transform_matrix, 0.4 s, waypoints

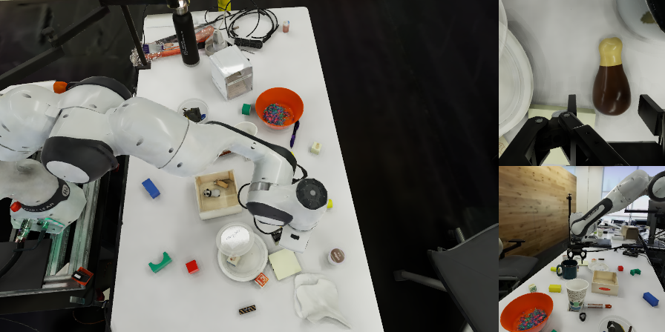R 705 -159 38, -3 0 -100, 93 37 -3, 64. Camera 565 -399 999, 3 45 -89, 100 -8 -1
matrix: -0.372 0.928 -0.027 0.705 0.928 0.373 -0.001 -0.159 0.009 -0.025 -1.000 0.038; gripper: 0.064

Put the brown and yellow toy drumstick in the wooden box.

matrix: -0.398 0.917 -0.003 0.712 0.917 0.398 0.000 -0.156 0.001 -0.003 -1.000 0.012
